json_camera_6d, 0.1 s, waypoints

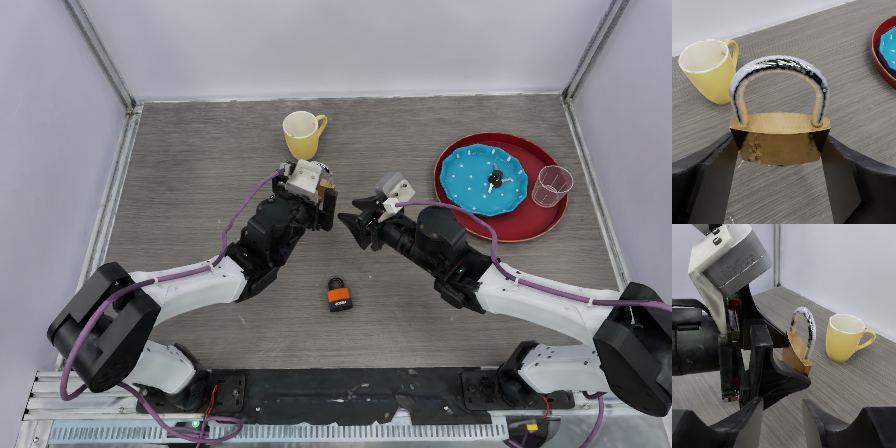R 27 -25 866, -75 -52 40, 65 -69 32, 35. L -37 -68 940, 39 -73 56, 92 36 -17, 67. Camera 954, -3 -49 -87
{"right": {"position": [0.027, -0.025, 0.866], "rotation": [-0.107, -0.500, -0.860, 0.650, -0.689, 0.320], "gripper": 0.035}, "left": {"position": [-0.037, -0.068, 0.940], "rotation": [0.082, -0.581, -0.810, 0.916, 0.364, -0.168], "gripper": 0.067}}

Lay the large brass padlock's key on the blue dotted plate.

{"right": {"position": [0.040, -0.008, 0.879], "rotation": [-0.176, -0.532, -0.829, 0.633, -0.706, 0.318], "gripper": 0.036}, "left": {"position": [-0.054, -0.053, 0.957], "rotation": [0.017, -0.779, -0.627, 0.977, 0.147, -0.157], "gripper": 0.026}}
